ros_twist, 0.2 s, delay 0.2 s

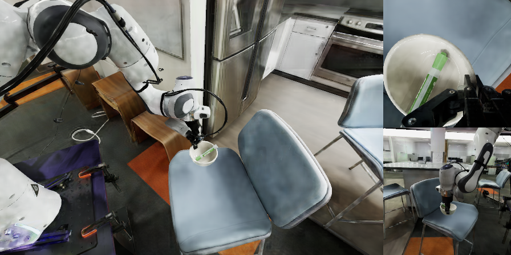R 603 101 147, 1 -22 -98, -27 94 -22, 7. Camera 349 -415 849, 30 64 -71, 90 -44 -2

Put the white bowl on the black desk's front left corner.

twist: {linear: {x: -0.079, y: 0.046, z: 0.048}, angular: {x: 0.00, y: 0.00, z: 0.00}}
gripper: {position: 0.000}
